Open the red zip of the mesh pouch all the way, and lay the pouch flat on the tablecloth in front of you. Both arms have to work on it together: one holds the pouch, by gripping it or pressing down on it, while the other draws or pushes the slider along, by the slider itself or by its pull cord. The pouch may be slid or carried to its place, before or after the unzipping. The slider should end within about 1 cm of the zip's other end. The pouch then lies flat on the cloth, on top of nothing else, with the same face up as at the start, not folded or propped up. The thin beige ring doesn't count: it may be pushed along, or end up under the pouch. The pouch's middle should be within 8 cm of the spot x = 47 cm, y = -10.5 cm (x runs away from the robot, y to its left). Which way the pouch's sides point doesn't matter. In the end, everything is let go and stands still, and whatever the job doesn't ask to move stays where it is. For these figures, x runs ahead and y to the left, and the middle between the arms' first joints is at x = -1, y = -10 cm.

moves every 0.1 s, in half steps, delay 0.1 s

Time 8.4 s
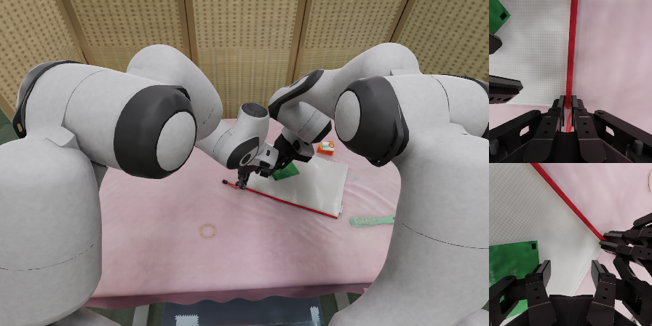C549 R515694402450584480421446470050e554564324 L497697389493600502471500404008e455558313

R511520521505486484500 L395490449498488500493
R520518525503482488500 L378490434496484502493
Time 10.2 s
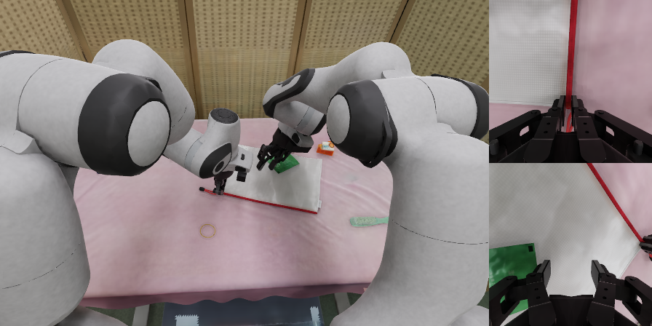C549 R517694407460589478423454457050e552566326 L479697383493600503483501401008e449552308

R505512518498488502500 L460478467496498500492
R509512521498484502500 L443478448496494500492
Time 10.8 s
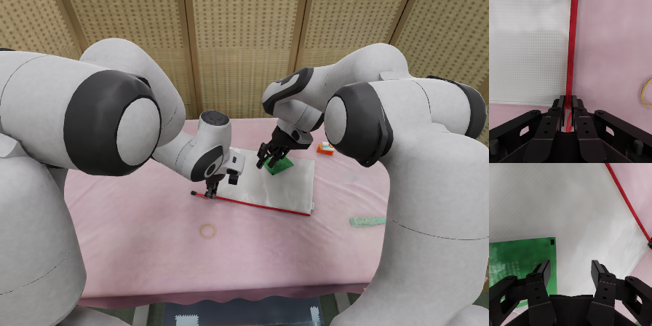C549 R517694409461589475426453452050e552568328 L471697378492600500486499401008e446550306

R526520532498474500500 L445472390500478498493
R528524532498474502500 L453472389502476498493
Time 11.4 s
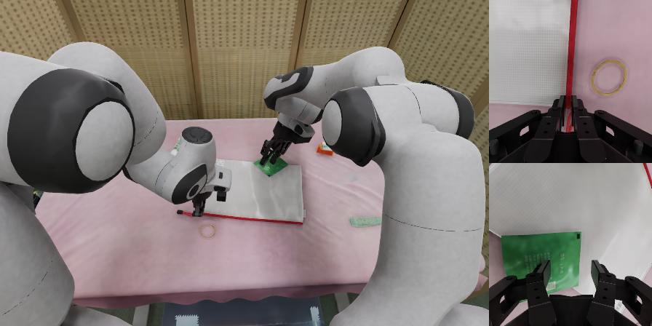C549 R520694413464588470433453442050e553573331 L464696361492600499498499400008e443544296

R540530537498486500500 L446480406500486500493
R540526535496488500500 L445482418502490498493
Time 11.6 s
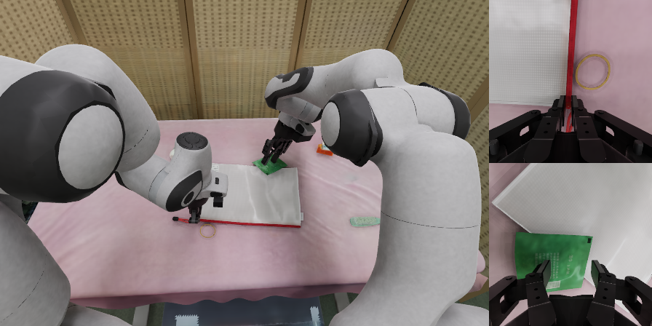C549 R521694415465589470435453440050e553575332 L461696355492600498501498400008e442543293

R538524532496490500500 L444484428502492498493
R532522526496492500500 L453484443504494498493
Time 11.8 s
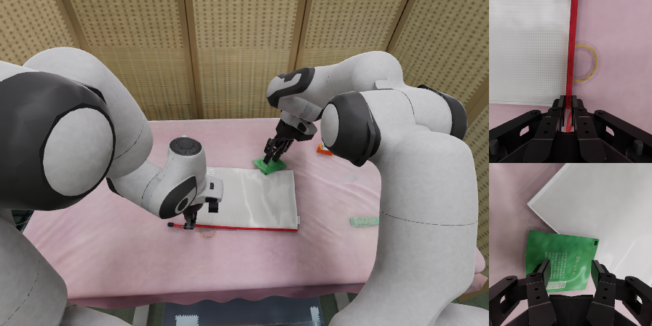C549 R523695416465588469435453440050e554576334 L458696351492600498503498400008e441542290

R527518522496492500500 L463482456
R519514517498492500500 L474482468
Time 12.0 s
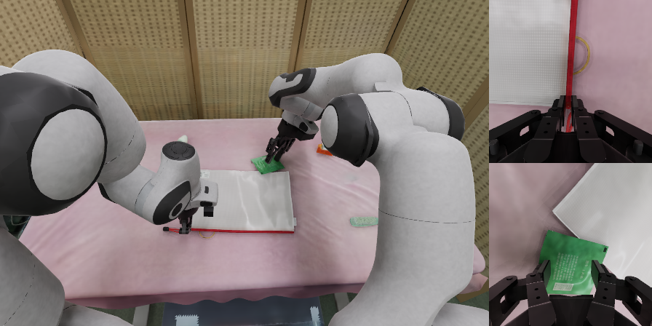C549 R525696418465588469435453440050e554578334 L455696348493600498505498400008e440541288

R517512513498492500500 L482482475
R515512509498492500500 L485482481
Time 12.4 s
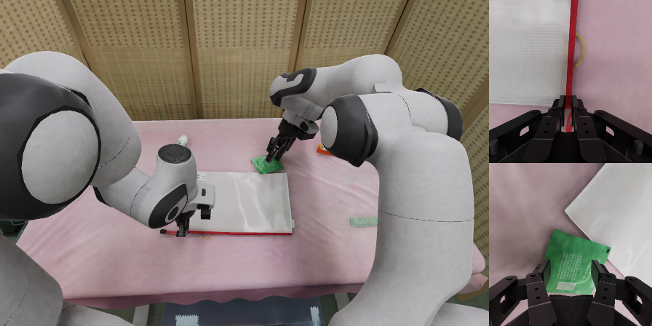C549 R525696419465588469435453440050e555579335 L454696346493600498505498400008e439540287

R516512507496492500500 L487484485
R513512509498494500500 L487484487
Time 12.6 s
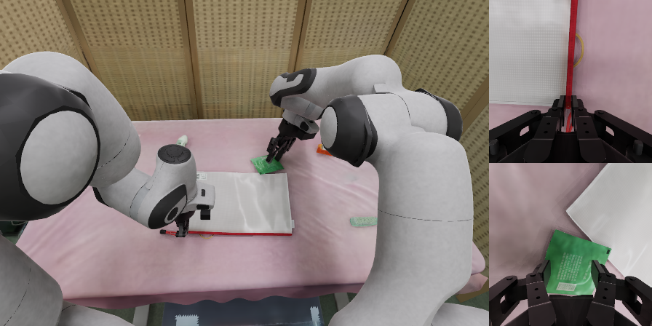C549 R525696418465588468436453440050e555579335 L454696346493600498505498400008e439540287

R511510511 L491484491
R507510508 L496488496
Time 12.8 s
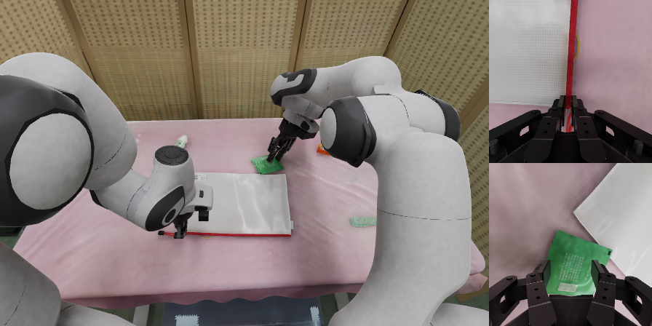C549 R526696419466588467437452439050e555581336 L453695345493600498505499400008e438540285

R504508504 L500494500
R500506502
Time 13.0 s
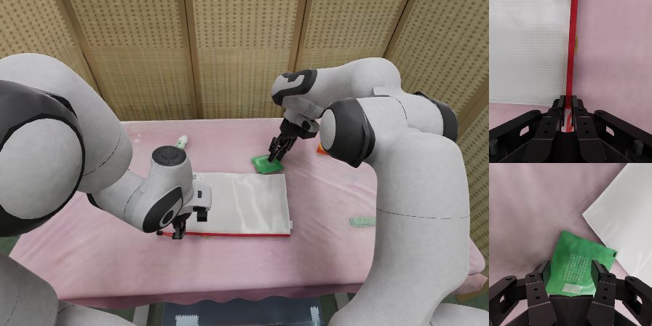C549 R527697419466588466437452439050e555582336 L452694344493600499506500400008e438539283

R498502500 L502504504
L502506504
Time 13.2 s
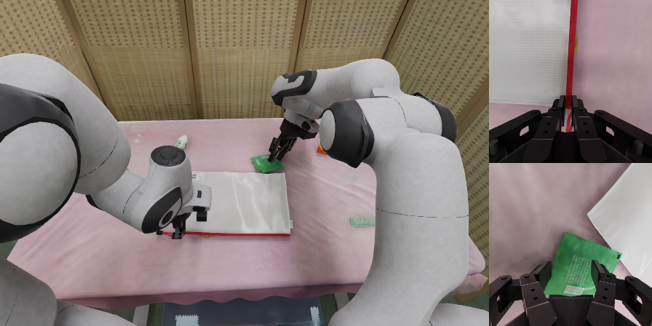C549 R527698420466588466437452439050e555582337 L452693344493600500506500400008e438539282

L502506502
R498496500 L502506502
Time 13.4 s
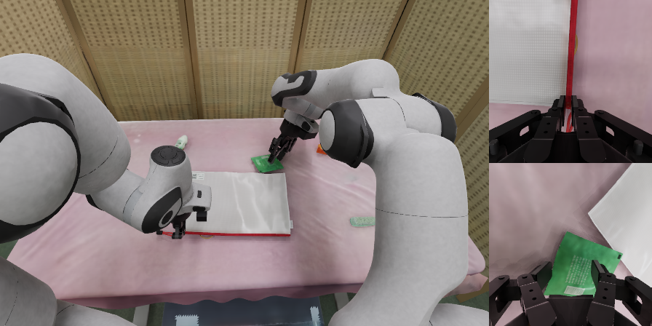C549 R527698420466588466437452439050e555583337 L452693344493600500505500400008e438539282

L502506502
L502506502
L502506502
L502504504
L502504504
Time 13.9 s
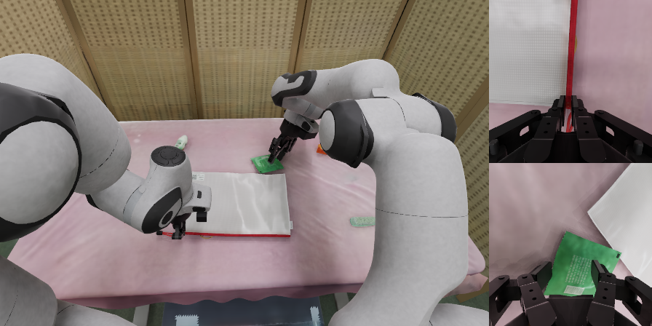C549 R527698420466588466437452439050e555583337 L452693344493600500505500400008e438539282

L502502506
L502500504
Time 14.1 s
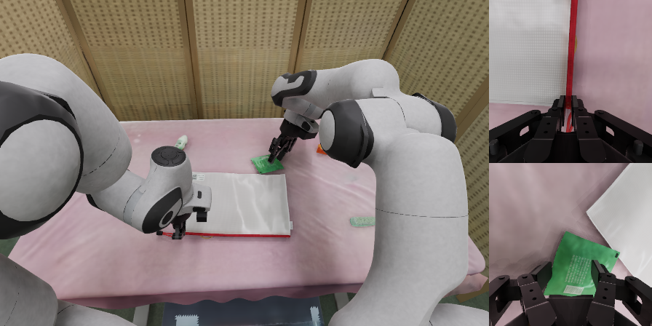C549 R527698420466588466437452439050e555583337 L452694344493600499505500400008e438539283

hold
hold
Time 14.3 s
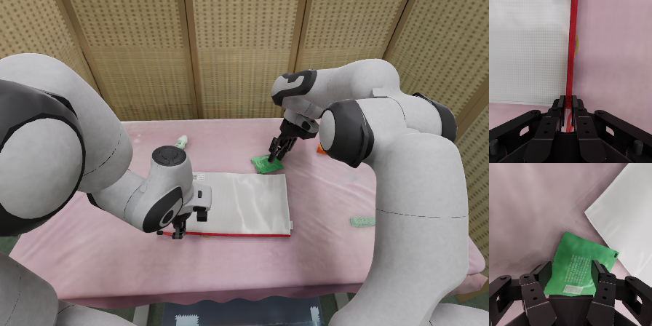C549 R527698420466588466437452438050e555582337 L453694344493600499505500400008e438539283

hold
R498502496
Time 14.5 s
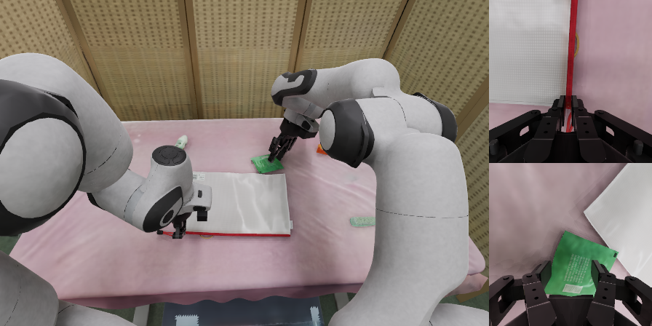C549 R527697420466588467437452438050e555582337 L453694345493600499505500400008e438539283

R498504496
R498504496
R496492494
R494482494500504500500
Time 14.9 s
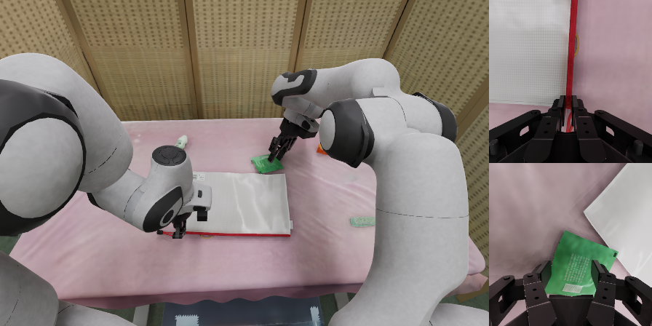C549 R527697420466588467437452438050e555582337 L453694345493600499505500400008e438539283

R469464482500510500500
R446448473500516500500
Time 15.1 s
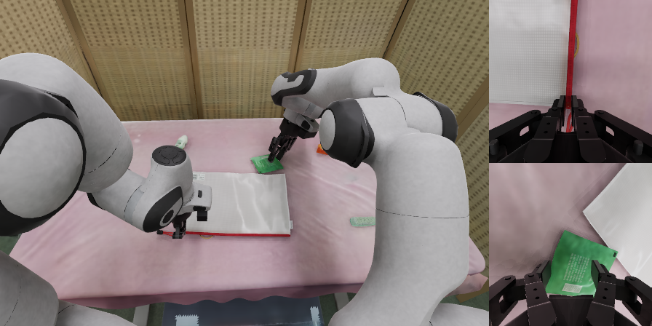C549 R527697420466588467437453438050e555581336 L453694345493600499505500400008e438539283

R418446461498522500500
R401448452498524502500
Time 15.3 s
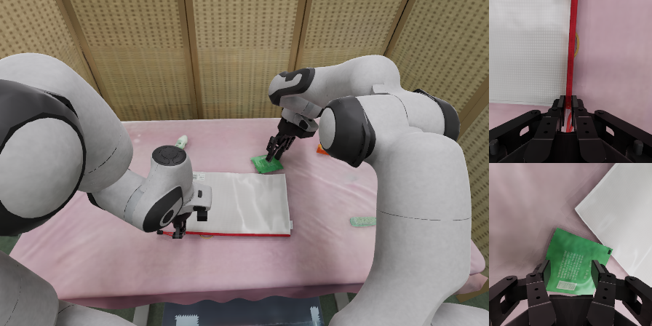C549 R524695419467589468435454439050e554579335 L453694345493600499505500400008e438539283

R393462447498526502500
R395478443498526504500
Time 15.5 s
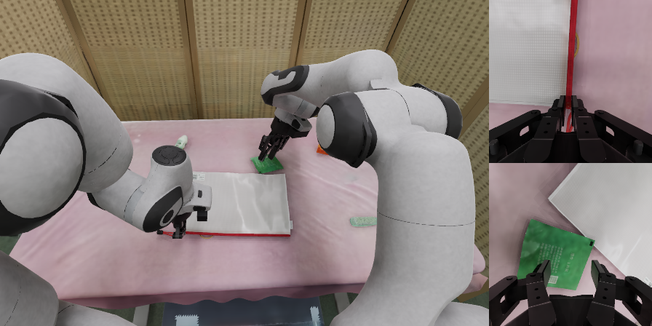C549 R516692416466589470433455442050e551575332 L453694345493600499505500400008e438539283

R409498448496526504500
R423512455496526504500
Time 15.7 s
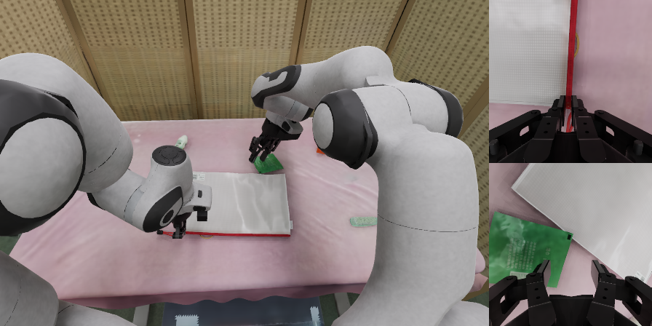C549 R508692413465589472430455445050e548572330 L453694345493600499505500400008e438539283

R452516469496522504500
R473516482498518504500
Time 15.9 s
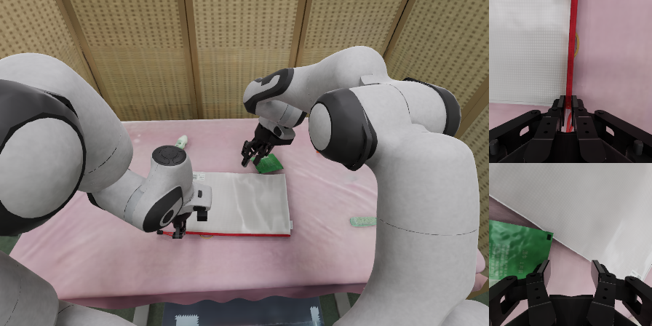C549 R503694409464589473427455448050e547571329 L453694345493600499505500400008e438539283

R488514493498514506500
R492514501498512506500
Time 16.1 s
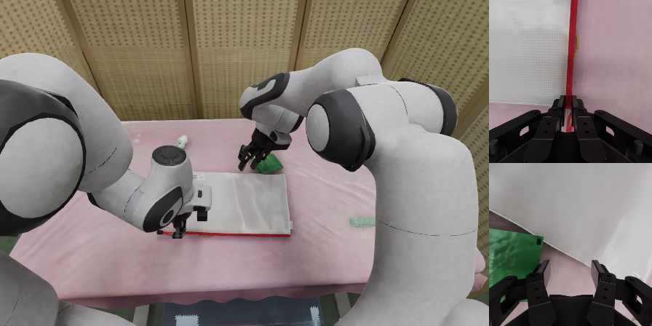C549 R501696408463589474426455450050e546571329 L453694345493600499505500400008e438539283

R492510503498510506500
R492512503498508506500
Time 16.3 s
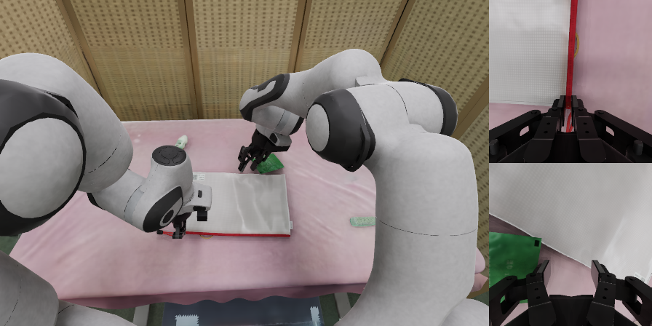C549 R501697407463589475426455451050e546571329 L453694345493600499505500400008e438539283

R500512506498506506500
R505512508498504506500
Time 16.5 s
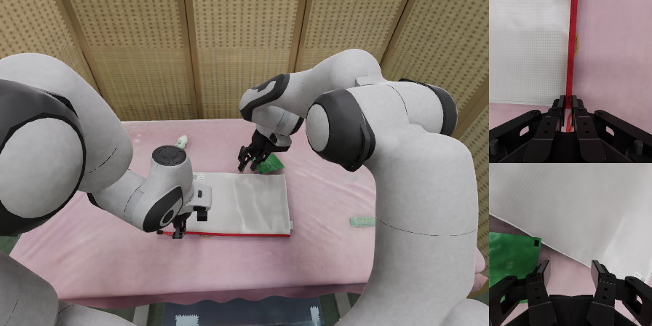C549 R501697407463589475425455451050e546571329 L453694345493600499505500400008e438539283

R523512515498500506500
R541512525496496506500
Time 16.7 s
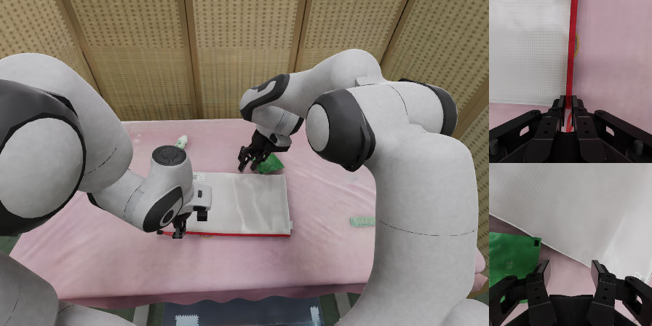C549 R501697408463589475425455451050e546571329 L453694345493600499505500400008e438539283

R564512538496490504500
R581512547496484504500
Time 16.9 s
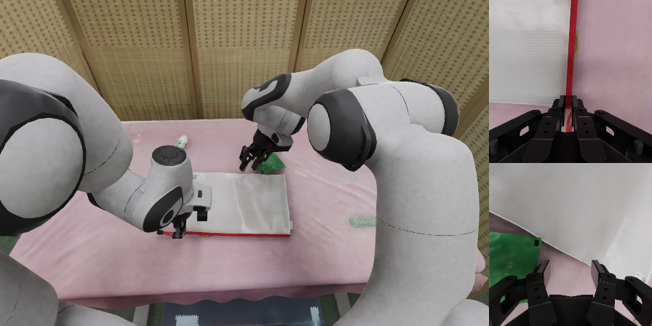C549 R502697408462589475426455451050e546571329 L453694345493600499505500400008e438539283

R585510557496482504500
R582508563496480504500
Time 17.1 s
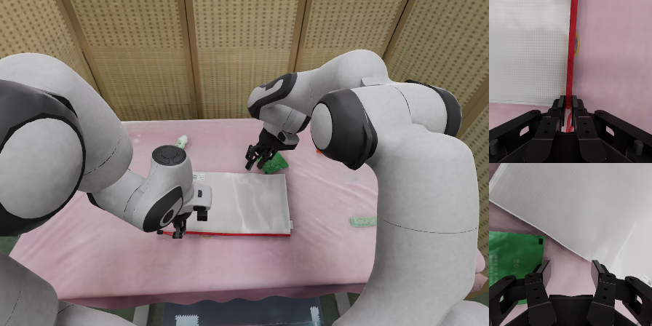C549 R509697411463589474427455448050e548572330 L453694345493600499505500400008e438539283

R578508569496478504500
R576510573496478504500
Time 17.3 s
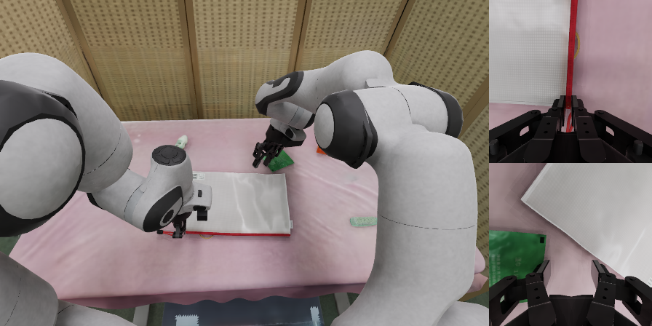C549 R515697414464589473430455445050e551574332 L453694345493600500505500400008e438539283

R558510564496482504500
R543510553496486504500
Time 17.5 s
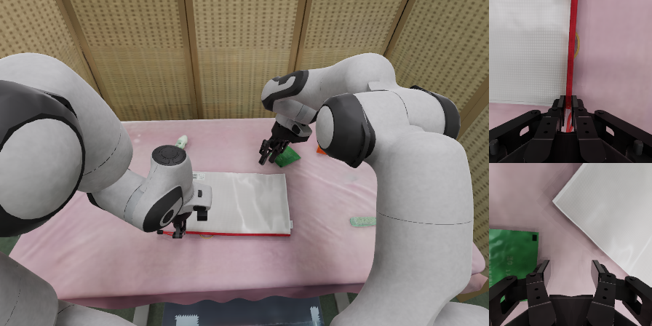C549 R520697418466589471432455442050e552578334 L453694345493600499505500400008e438539283

R524496536496490504500
R511482523496492502500
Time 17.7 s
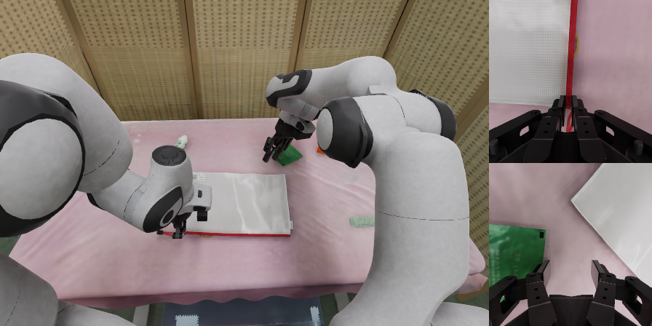C549 R523697420466589470434454440050e553580336 L453694344493600499505500400008e438539283

R504462502496494502500
R503444484496496502500
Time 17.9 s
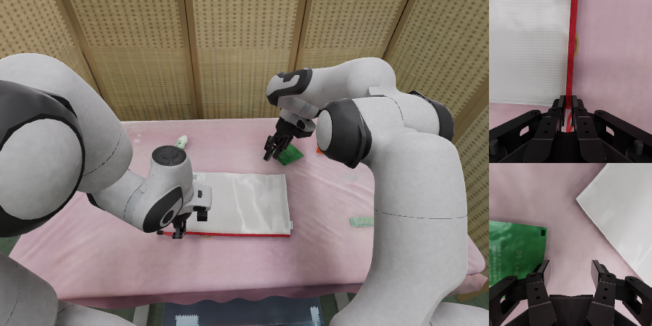C549 R523697422466589470435455439050e554581336 L453694344493600499505500400008e438539283

R503450480496496502500
R503458480496496502500
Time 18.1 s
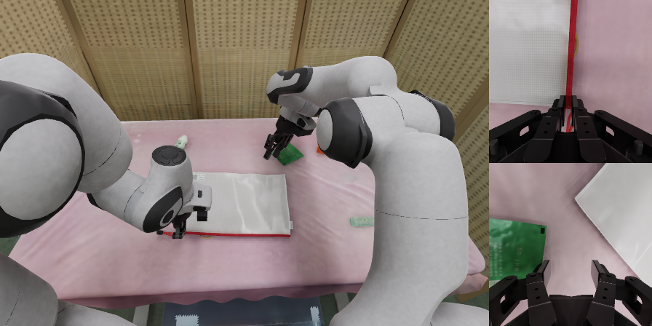C549 R523694422466589470435455439050e554580336 L453694344493600499505500400008e438539283

R503470480494496502500
R505480482494498502500
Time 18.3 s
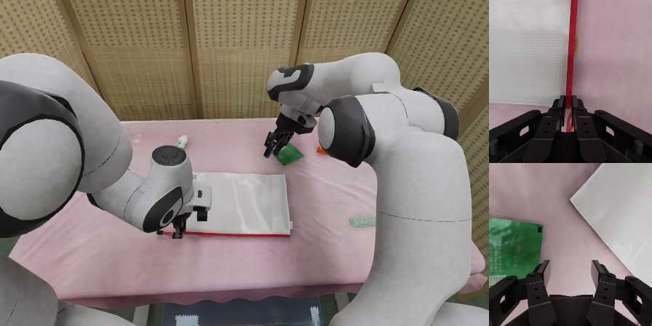C549 R523692421466589470435455439050e554579335 L453694344493600499505500400008e438539283

R505486484494498502500
R505486486494498502500
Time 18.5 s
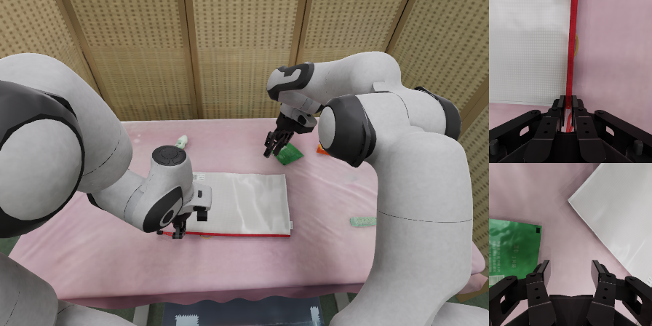C549 R523692421466589469435455439050e554578335 L453694344493600499505500400008e438539283

R505486490
R506488494
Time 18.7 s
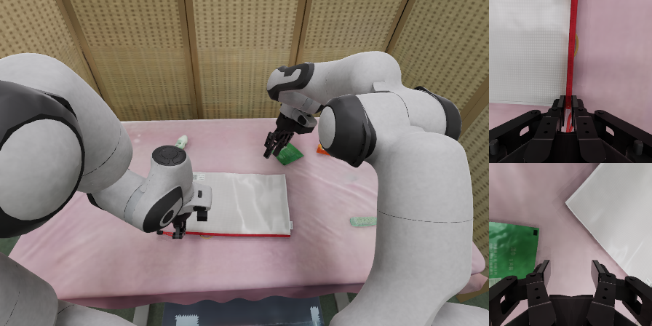C549 R523691420466589468436453439050e554578334 L453694344493600499505500400008e438539283

R506492498
R504496500
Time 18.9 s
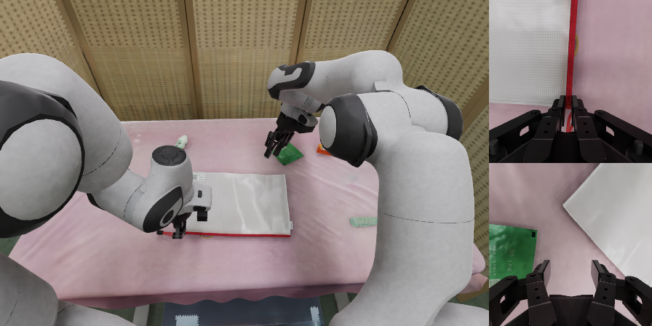C549 R523690419466588467436453439050e554578334 L453694344493600499505500400008e438539283

hold
hold
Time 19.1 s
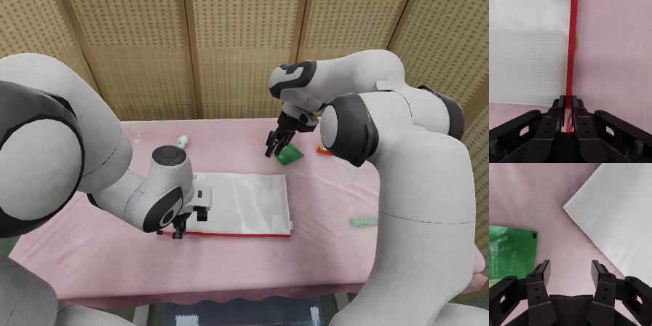C549 R524690419466588467436453440050e554577334 L453694344493600499505500400008e438539283

R496504502
R496504502
R496504502
R496504502
R498504502
R498504502
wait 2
R500502494504496502460
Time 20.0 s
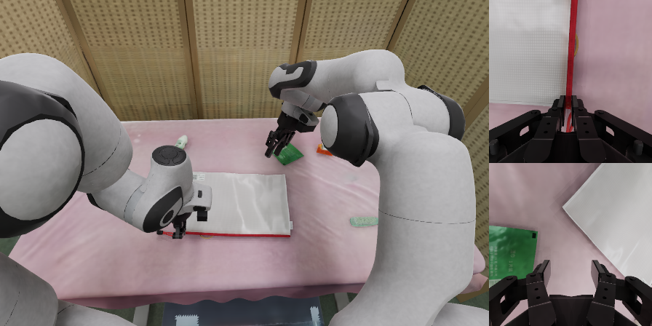C549 R524690419466588467436453439050e554577334 L453694344493600499505500400008e438539283

R501500486508494506460
R504496464519486515460
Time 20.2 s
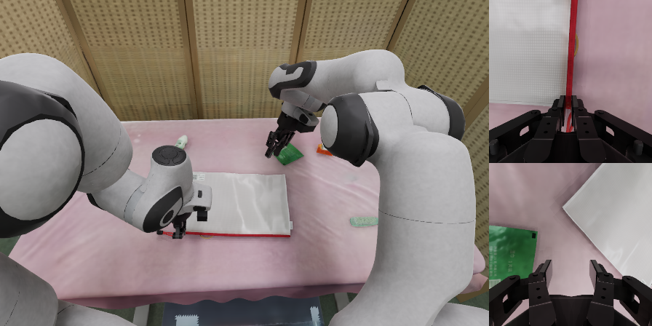C549 R524690419466588467437452438041e554577334 L453694344493600499505500400008e438539283

R507490444531480522464
R509480416542472531474
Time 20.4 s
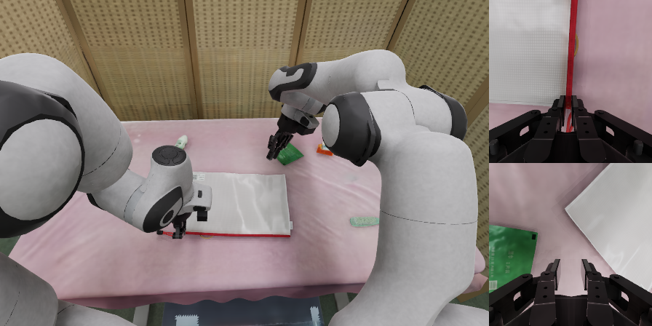C549 R524691417465588468442453433022e555576333 L453694344493600499505500400008e438539283

R511470392548468537483
R514466377552466541493
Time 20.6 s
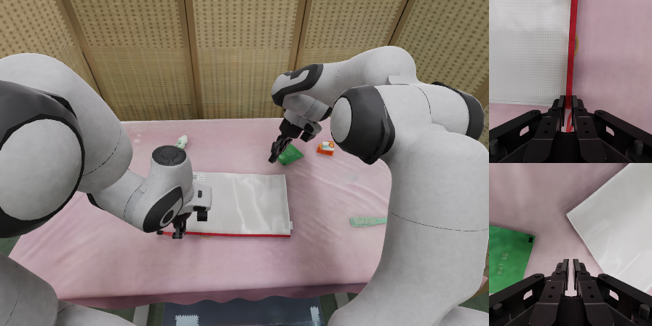C549 R524692413461588473452456424004e557571330 L453694344493600499505500400008e438539283

R516468369554464541500
R520474367556464540500
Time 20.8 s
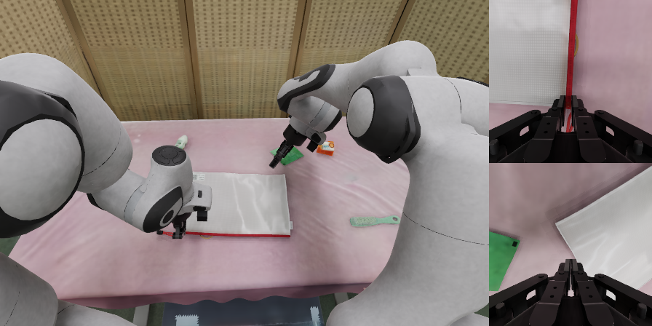C549 R524690406453586479465460415001e561564324 L453694344493600499505500400008e438539283

R520480369556464540500
R519490381554468535499
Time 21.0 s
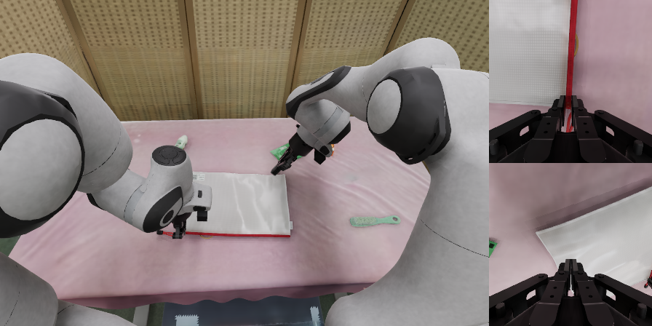C549 R525689397445582484479468407001e564558319 L453694344493600499505500400008e438539283

R519498391552470533499
R517510419546476527499
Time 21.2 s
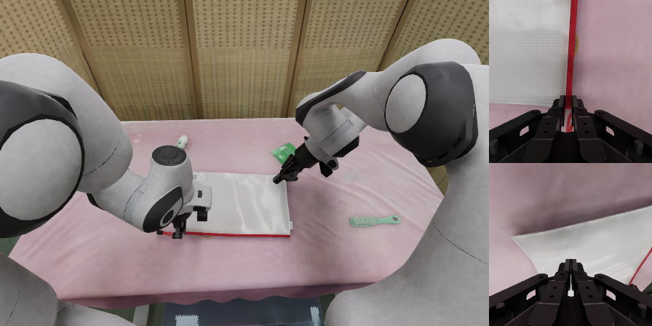C549 R526689388438577488492479403001e567555314 L453694344493600499505500400008e438539283

R512518441539480522499
R508518468529488516499
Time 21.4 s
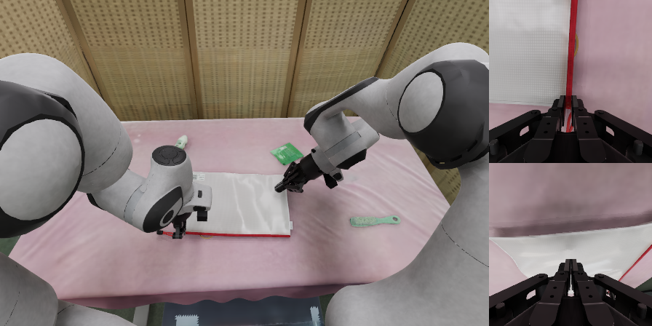C549 R527690382433574491499487401001e569553312 L453694344493600499505500400008e438539283

R503514490521494511499
R500516506516500507499 L500504500
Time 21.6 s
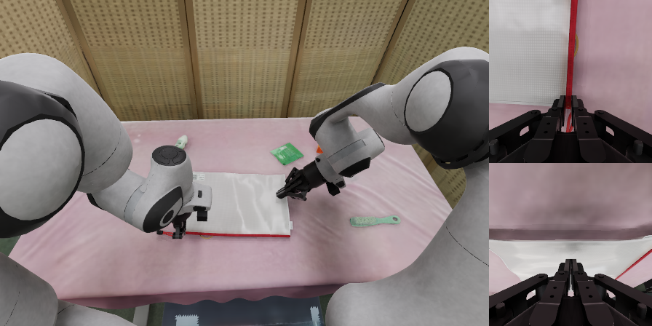C549 R528692377430571492506495400001e571553311 L453694344493600499505500400008e438539283

R497522514510502503499 L500506500
R497526516506506502499 L500508500500500496492
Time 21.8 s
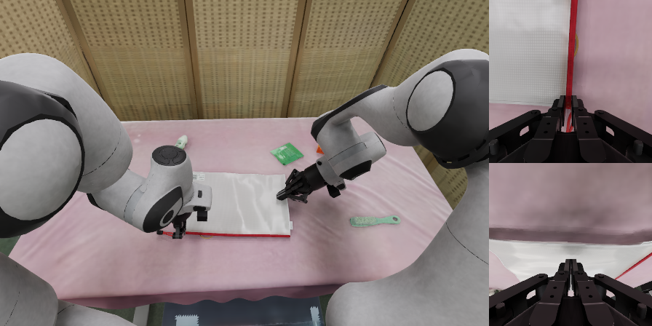C549 R528693376429570493508499400001e571553312 L453694344493600499505500400008e438539283

R499528516504506500499 L500508500499500492492
R499526518504508502499 L500508500499500490492
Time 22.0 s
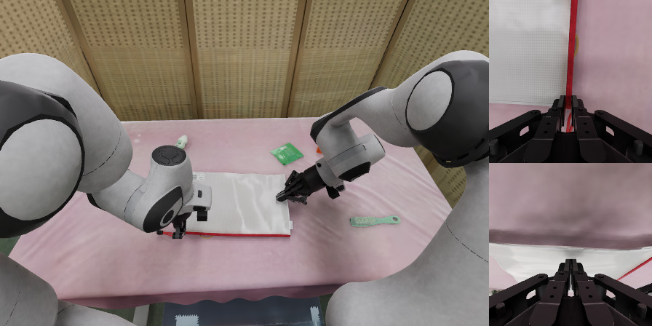C549 R528695375429570493509499400001e572554312 L453694344494600499506499400008e438539283

R501522522504508500499 L500508500501502488492
R501522524504508500499 L500508502503502490492
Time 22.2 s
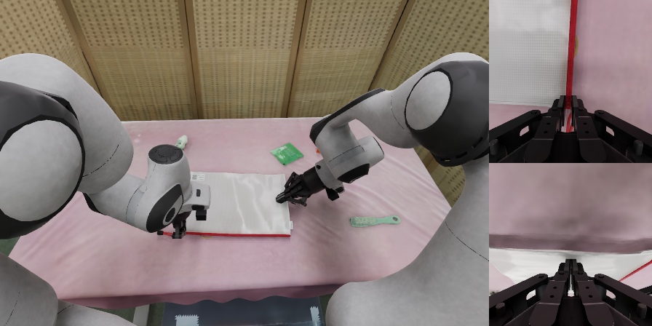C549 R528696375429570493510500400001e572555313 L453694344496600498506498400008e438539283

R501524524504508500499 L498508504502502494492
R501522524502508500499 L498508504
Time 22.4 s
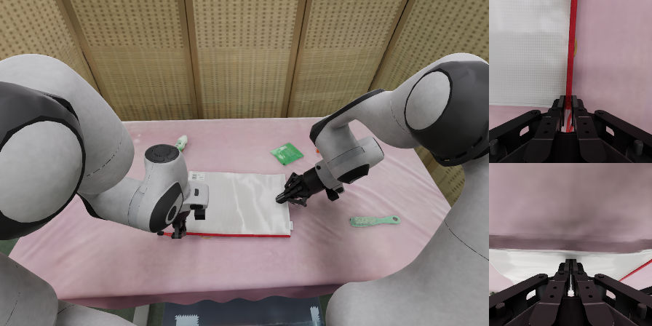C549 R528696375429570493510500400001e572555313 L453694344498600497506497400008e438539283

R501522524502508500499 L498508504
R501522524502508500499 L498508504
